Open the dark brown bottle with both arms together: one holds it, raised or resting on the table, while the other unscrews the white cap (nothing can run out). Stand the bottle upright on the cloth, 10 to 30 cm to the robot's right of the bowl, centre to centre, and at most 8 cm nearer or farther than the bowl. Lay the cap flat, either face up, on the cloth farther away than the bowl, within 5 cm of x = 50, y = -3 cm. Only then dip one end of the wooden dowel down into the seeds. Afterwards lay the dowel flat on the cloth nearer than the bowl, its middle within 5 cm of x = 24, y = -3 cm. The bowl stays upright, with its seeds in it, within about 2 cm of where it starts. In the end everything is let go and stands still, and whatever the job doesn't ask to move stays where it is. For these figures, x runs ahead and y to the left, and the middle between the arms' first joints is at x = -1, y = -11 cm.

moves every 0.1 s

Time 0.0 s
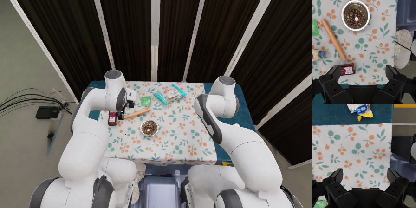C556 R580720369500600500495500400085e574635251 L459719377500600502493502400085e449636258

L496504504500495501490
L493508507499491502490
L487514513498483503491
L481520519498478505500
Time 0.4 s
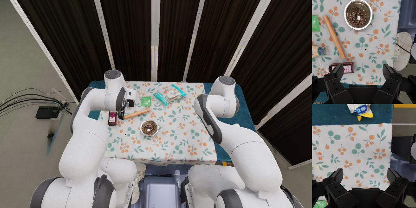C556 R580720369500600500495500400085e574635251 L457720378500600502503502400075e450635259

L477525524497475506500
L476528526496474507500
L475528527495474508500
L476527528495473508500
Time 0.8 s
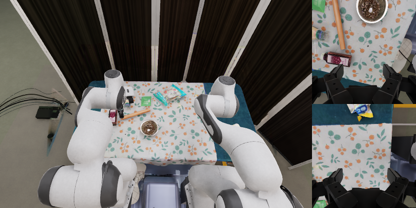C556 R580720369500600500495500400085e574635251 L452726384495600500529501404075e453632268

L476527529495473507500
L476528529495474507500
L475529529494474507500
L475531528494474506500
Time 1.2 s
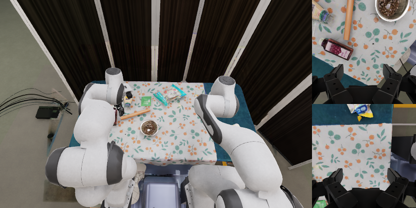C556 R580720369500600500495500400085e574635251 L446733390491599494554499416075e455629281

L476533529494474506500
L476535529494474506500
L477537529494474505500
L477538529494474505500
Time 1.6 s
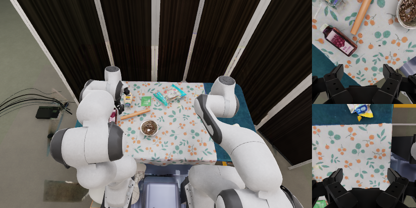C556 R580720369500600500495500400085e574635251 L440741396490599486575498434075e453628297

L477540529494474505500
L477541529494474504500
L477543529494474504500
L476544529494474504500
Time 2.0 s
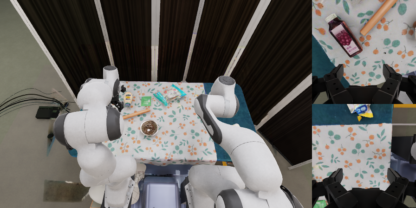C556 R580720369500600500495500400085e574635251 L435752402492597479590498457075e449630313

L475545528493474503500
L475545528493474503500
L480535522495481502500
L483532519495483502500
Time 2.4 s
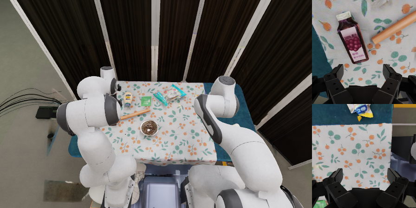C556 R580720369500600500495500400085e574635251 L429763409496596472598498480075e444635327

L486527516495485502500
L488524515496485502500
L489521512496487501500
L491519510496489501500
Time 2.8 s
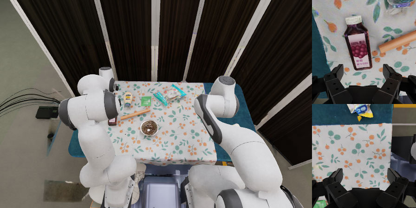C556 R580720369500600500495500400085e574635251 L426768413498595470600500493075e442639334

L493517509496490500500
L495515508497491500500
L496514507497492499500
L496513506497492499500
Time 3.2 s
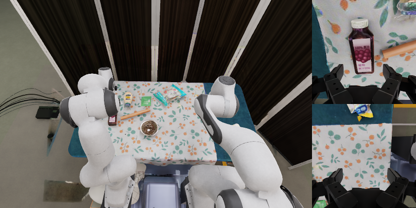C556 R580720369500600500495500400085e574635251 L424772414499595468600501499075e441641338

L497513506497492499500
L497513506497492498500
L499511505497494498500
L500509504498495498500
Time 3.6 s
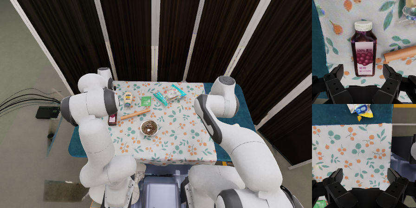C556 R580720369500600500495500400085e574635251 L423773415500594467600501504075e440643340

L501507503498496498500
L502505502498497498500
L501505501498497498500
L501505501499497498500
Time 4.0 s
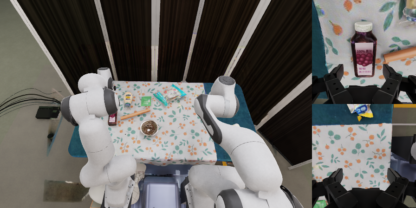C556 R580720369500600500495500400085e574635251 L423774416501594467600501505075e439644341

L501505502499497499500
L500504501
L500502501
hold
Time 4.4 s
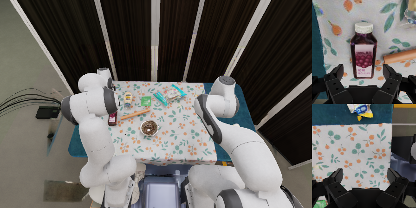C556 R580720369500600500495500400085e574635251 L423775416502594466600500507075e439645343

hold
hold
hold
hold
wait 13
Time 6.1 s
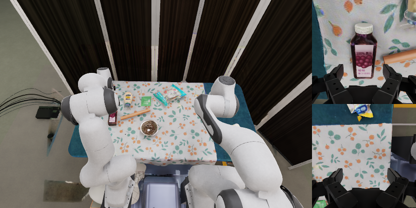C556 R580720369500600500495500400085e574635251 L423775416502594466600500507075e439645343

hold
hold
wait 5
L500510498
L501519494500501500500
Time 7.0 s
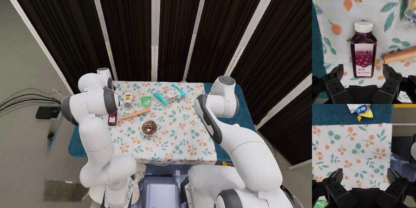C556 R580720369500600500495500400085e574635251 L423775415503594465600500507075e439645342

L501529492
L500535492
L499536494
L498532497
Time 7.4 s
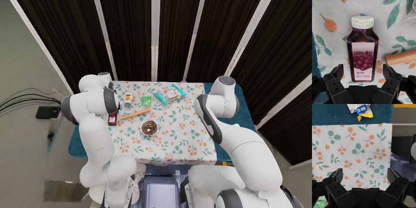C556 R580720369500600500495500400085e574635251 L424782411503594465600500508075e439645343

L498528499
L498523501
L498520502
L498518502
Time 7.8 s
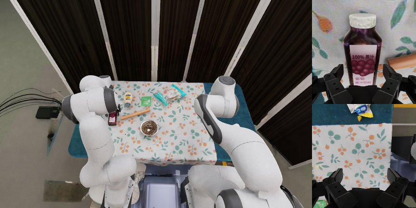C556 R580720369500600500495500400085e574635251 L424787410503594465600499508075e438647345

L498518502
L498518502
L498519502
L497517503
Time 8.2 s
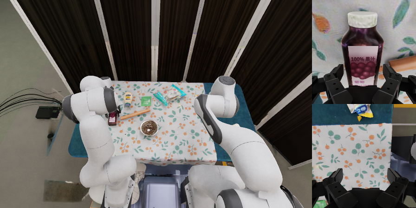C556 R580720369500600500495500400085e574635251 L424790409504594465600499508075e438648346

L497514504
L497511505
L497510505
L497509505
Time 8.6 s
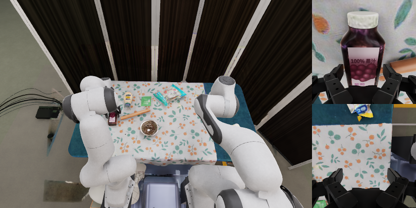C556 R580720369500600500495500400085e574635251 L424791409504594466600499508075e438648347

L498508504
L498507504
L497504503
L497501503
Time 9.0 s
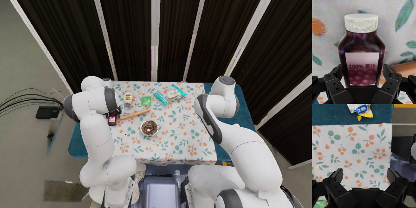C556 R580720369500600500495500400085e574635251 L424793409503594466600499507075e438649348

L496499503
L498498502
L499498500
hold
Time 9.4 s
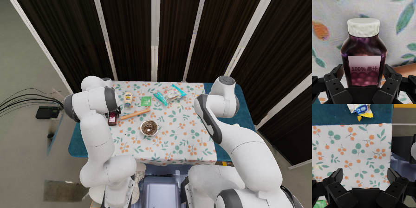C556 R580720369500600500495500400085e574635251 L423793410502594466600500506075e438650348

L500499498
L501499498
L501499498
L501499498
L501499498
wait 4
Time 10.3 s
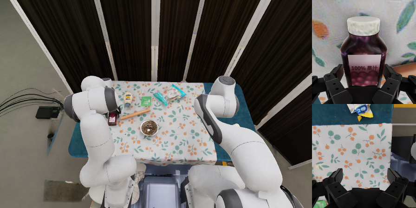C556 R580720369500600500495500400085e574635251 L423793410502594466600500506075e438650348

L500499500500501500460
L500499500500501500460
L500499500500501500460
L500499500500500500460
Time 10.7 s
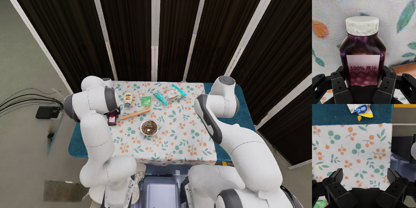C556 R580720369500600500495500400085e574635251 L423793410502594465600500506058e438650348

L501499500500500500460
L501499500500500500460
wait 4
R498501501500503500500 L500486500502502500490
R496501503500506500500 L500472500503504499490
R494502505500510500500 L500458500506511499490
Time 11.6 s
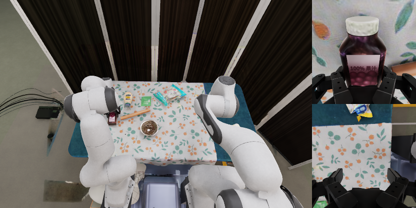C556 R580720369501600500492500400085e574635251 L423791411501594466600500504057e438648347

R491503507500513500500 L500447499510518498490
R489504510500515500500 L501441496513523498490
R488505511500516501500 L501441493514525498490
R489506513500516501500 L506445491516525497490
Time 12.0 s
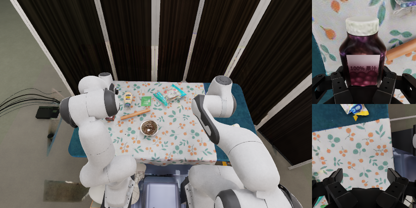C556 R578720370502600501479501402085e573635252 L424776412497597476599499484057e441640336

R490507514499516501500 L510451491516525496490
R491507514499516501500 L521460490516525495490
R491507515499516502500 L532467489516524494490
R493506513499512502500 L529478491513517494490
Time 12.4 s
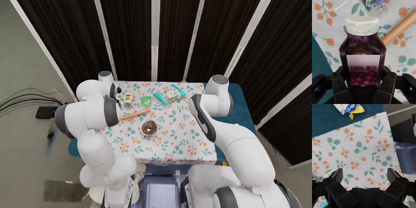C556 R575721372502600501465501406085e571634254 L429764411497599490591499459057e445633323

R494506512499511502500 L534486491512514493490
R494506511499510501500 L538491492511512492490
R493506511499511501500 L544494493512513492490
R494505510499509501500 L535494495510509494490
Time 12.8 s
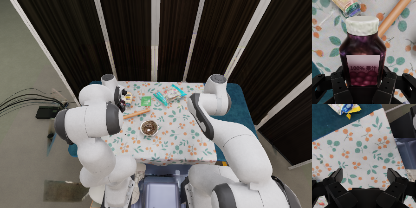C556 R574721374502600501456501410085e570633256 L440763408502600498585497447057e449630315

R493505510499509502500 L537494495510509494490
R493505511499509502500 L539493495510510493490
R493505511499510502500 L544492495511511492490
R494505511499508501500 L535493495510509494490
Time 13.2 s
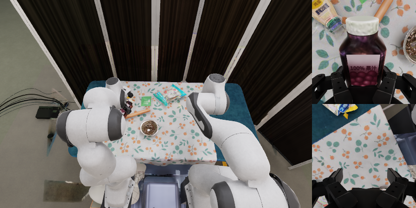C556 R572722375502600500450501414085e570633257 L453763407508600503579495439057e451629312

R494506511499509501495 L536492495510509494490
R494506511499510502495 L537492495511510494490
R493506511499511502500 L542492495512511493490
R494505511499508502500 L533493495510508494490
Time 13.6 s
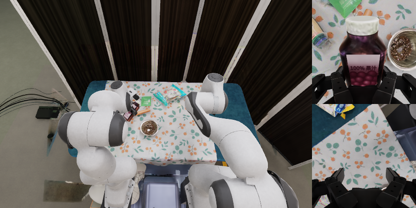C556 R571722376502600500443501418080e569632259 L465762405515598508572495430057e454629308

R494505511499508501500 L534493495510508494490
R493505511500509501500 L536493496511509494490
R492506511500511502500 L540492496512510493490
R493506510500509502500 L531493496510508495490
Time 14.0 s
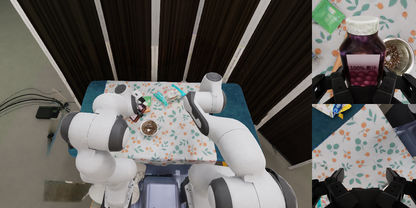C556 R570722377502600501437502423080e568632260 L478762403523596513564495423057e455628306

R494506510499509502500 L532493496510508495490
R494506511499509502500 L534492497510508493490
R493506512499510502500 L539492497511509492490
R493505511499508502500 L530493497509507494490
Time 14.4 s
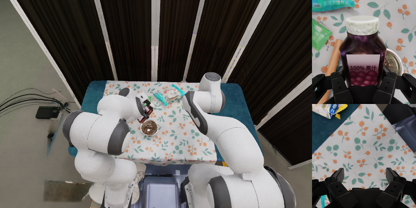C556 R569723378501600501431501428080e568632261 L490761400532593516555495417057e457628305

R493506511499509501500 L531494497509507493490
R493506511499509501500 L533494498509507491490
R492506511499510502500 L537494499510508490490
R493506511499509502500 L529495501508505492490
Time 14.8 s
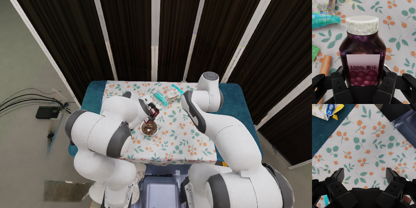C556 R567723380502600500425502433080e567631263 L501760397542589517547495412057e458628305

R493506511499509502500 L532495503507505492490
R493506511500509502500 L536496504507506490490
R492506512500510502500 L543497504508507488490
R493505510499509502500 L535499505506506490490
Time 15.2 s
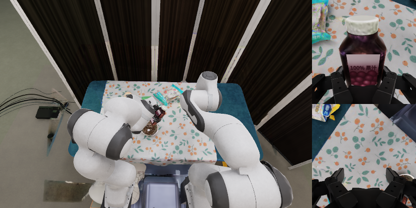C556 R566724381502600501420502439080e567631264 L513759395552583518539495408057e459629305

R493505510499509502500 L536501505506506490490
R493506511499509502500 L538501505506506489490
R492506511499510502500 L544500505507507488490
R493506511499508502500 L535501506505505491490
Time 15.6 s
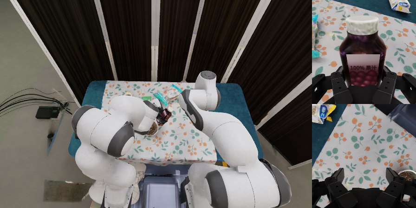C556 R565724382502600500416502446080e566631265 L525758393563576516531495405057e461629308

R493507511499509502500 L537501506505506491490
R492507511499510502500 L540501506506506489490
R492507511500511502500 L545500505507507487490
R492507510500508502500 L536501506506505490490
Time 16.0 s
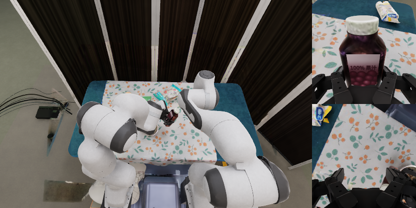C556 R563725383502600500412502453080e566630267 L537758391572568513521496402057e463631313

R492507511499509502500 L537505506506506489490
R491508511499511502500 L539507506506506486490
R491508512499511502500 L537508506506506486490
R489510513499512502495 L531519507506507484490
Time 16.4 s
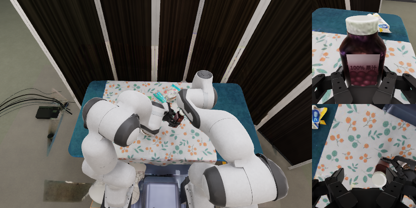C556 R562726384502600500408502461080e565630269 L548759388581558507511497401057e465633320

R488512514499514502495 L526529509506508481490
R486514514499515502495 L516539512505509478490
R486516514499516502500 L505548517504508476490
R484521514499516502500 L498546521503503483490
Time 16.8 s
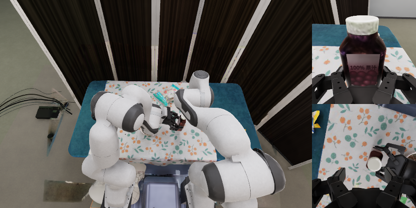C556 R559729387502600500403502474075e565629272 L554767386592540497498498400057e468640334

R483526515500516503500 L496541521503500490490
R482536513499513503500 L498528517503499496490
R482545510499510503500 L502514512503499498490
R485545507499507502500 L502504510503499498490
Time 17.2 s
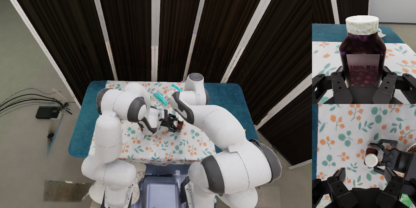C556 R554737390502600501401502486075e565629279 L553777388594535497498497400057e468649346

R487546504499504502500 L500501509503499499490
R491541502499503502500 L499502508503499499490
R494536502 L499503507503499499490
R496531502 L499504507503499499490
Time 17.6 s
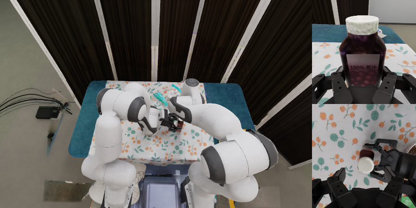C556 R551747390500600500401500488075e566628286 L553777389594535497498497400057e469649346

R497524502 L499504507503499499490
R499521502 L499504507503499499490
R500519502 L499504507503499499490
R501518502 L499504507503499499490
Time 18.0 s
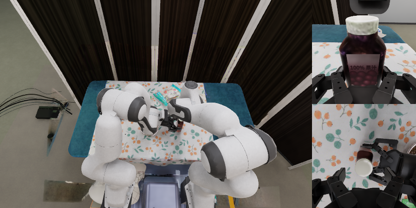C556 R550752390499600500401499488075e566628289 L553777389594535497497498400057e469649346

R502518502 L499504507
R502518502 L498504506
R503518502 L498503505
R502517502 L498501504
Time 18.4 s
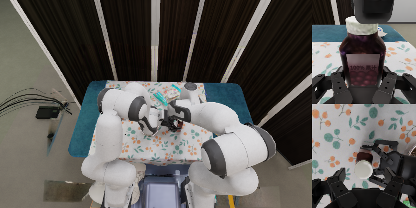C556 R550755390499600500401499488075e567628291 L553779390594534497497500400057e469650348

R502514502 L499499503
R502511502 L499498502
R502509502 L499498502
R503507502 L499498501
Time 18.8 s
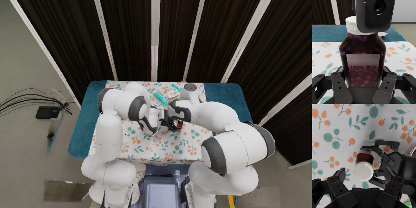C556 R550756390499600500401499489075e567628293 L553779390594534498497500400057e469651348

R502507502 L499498501
R501505501
R501503501
hold
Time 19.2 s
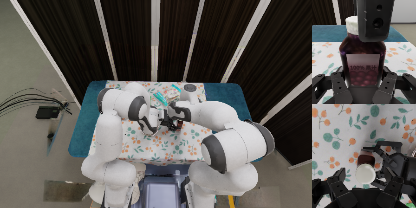C556 R550758390500600500401500489075e567628295 L553779391594534499498500400057e469651348

L500499498
L500499498
L500499498
L500499498
L500499498
L500499498
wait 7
R498499502500500500494
R497499504500500500494
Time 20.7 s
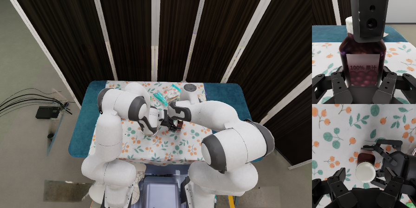C556 R550758391500600500401500489072e567628295 L553779390594534499498500400057e469650348

R497500504500500500487
R497501502499500500492
R498502499499500500485
R499503497499500500491
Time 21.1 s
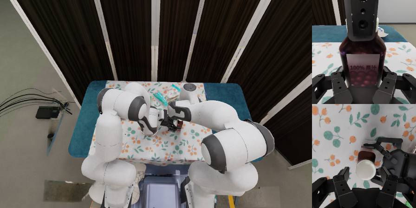C556 R550757392500600501401500489058e567628295 L553778390594534499498500400057e468650348

R500503497499500500460
R500503497499500500460
R500503497499500500460
R500503497499500500460
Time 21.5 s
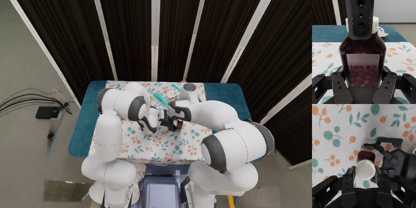C556 R550757392500600501401500489037e567628295 L553779390594534499499500400057e468650348

R500503497499500500464
R500503497499500500464
R500503497499500500464
R500503497
R500503497
R500503497
R500503498
R500503498499492500490
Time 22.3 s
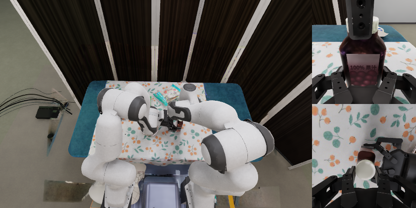C556 R550757391500600501401500489037e567628295 L553779390594534499499500400057e468650348

R500502498499484500490
R500502498499461500490
R500502498499442500490
R501502499499428500490
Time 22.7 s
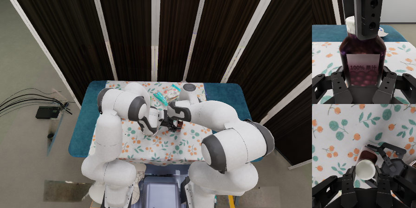C556 R550757391500600501412500453037e568628295 L553779390594534499499500400057e468650348

R501501499499425500490 L500499502
R502501499499444500490 L500499502
R502501500499443500490 L500499502
R502501500499437500490
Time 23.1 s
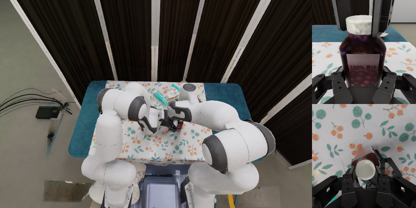C556 R549757391500600501458500409037e568628295 L553779390594534499498500400057e469650348

R502501500499428500490
R503501501499426500490
R503501501500445500490
R503501501500444500490
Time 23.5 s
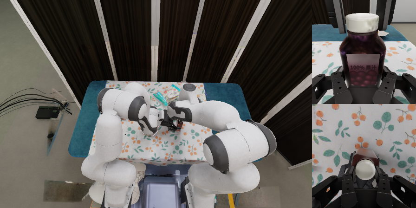C556 R549757391500600500523500403037e569628295 L553779391594535499499500400057e469650348

R504502501500437499490
R505500502500451499490 L501498499
R504499502500470500490 L501498499
R504494502500486500490 L501498498
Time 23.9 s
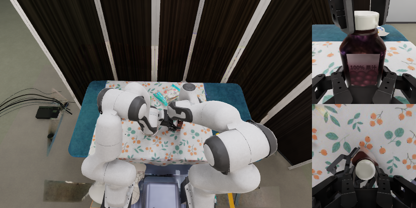C556 R549756390500600500562500422037e569628294 L553779391594535499499500400057e468650348

R504490502500493500490 L501498498
R504486502500496500490 L501499498
R504483503500497500490
R503484503501497500490
